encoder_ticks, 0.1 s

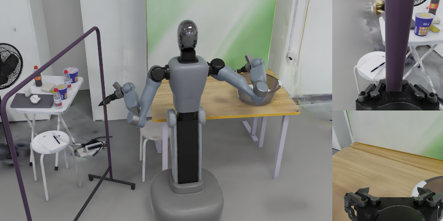R joints -129 51 108 122 50 -34 -51, 297 -449 286, 74 31 -60, 38 -92 -1, 103. L joints 77 -64 -48 -114 -63 23 -73, 345 610 87, 31 76 -57, 92 -39 -1, 28. Camera -2485 587 1732, 84 -15 -52, -17 -98 0
579,2630,3278,3440,2616,1659,1466,103,2928,1317,1507,756,1326,2313,1214,28

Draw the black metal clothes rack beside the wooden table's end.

579,2630,3278,3440,2616,1659,1466,103,2845,1326,1556,810,1336,2318,1205,27
